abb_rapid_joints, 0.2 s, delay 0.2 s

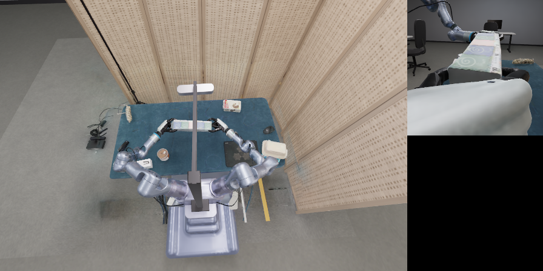R joints 20 -101 60 -74 15 -23 -67, 446 -87 234, -14 99 3, 99 14 1, 67, tips 1 87 128, -9 141 145, -18 87 88, -34 86 78, -51 86 70. L joints -37 -84 -16 -61 106 61 -98, 451 142 253, -13 -98 17, 99 -14 -4, 68, tips -8 90 123, 2 146 142, 15 85 91, 30 85 78, 46 87 67. Camera -184 -21 1300, 46 -2 -89, -5 -100 0
T_ROB_R: MoveAbsJ [20.0,-101.2,60.4,-73.6,14.6,-22.9,-67.3], vmax, fine, tool0;
T_ROB_R: g_MoveTo 66.5;
T_ROB_R: Set_thumb [0.8,86.8,128.2];
T_ROB_R: Set_index [-9.5,141.2,144.8];
T_ROB_R: Set_middle [-17.6,87.3,87.8];
T_ROB_R: Set_ring [-33.5,86.2,77.9];
T_ROB_R: Set_little [-50.5,85.7,70.2];
T_ROB_L: MoveAbsJ [-36.9,-84.1,-15.9,-61.0,105.8,60.8,-98.3], vmax, fine, tool0;
T_ROB_L: g_MoveTo 68.2;
T_ROB_L: Set_thumb [-8.2,89.6,123.2];
T_ROB_L: Set_index [2.3,146.0,142.3];
T_ROB_L: Set_middle [15.1,84.5,91.1];
T_ROB_L: Set_ring [29.6,85.5,77.6];
T_ROB_L: Set_little [46.1,87.3,67.1];

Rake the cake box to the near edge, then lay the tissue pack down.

T_ROB_R: MoveAbsJ [20.1,-101.2,60.7,-73.3,14.4,-23.4,-67.4], vmax, fine, tool0;
T_ROB_R: g_MoveTo 20.9;
T_ROB_L: MoveAbsJ [-36.4,-82.6,-15.9,-61.4,106.4,61.4,-99.3], vmax, fine, tool0;
T_ROB_L: g_MoveTo 98.5;
T_ROB_L: Set_thumb [-7.8,78.0,133.2];
T_ROB_L: Set_index [0.8,153.6,141.1];
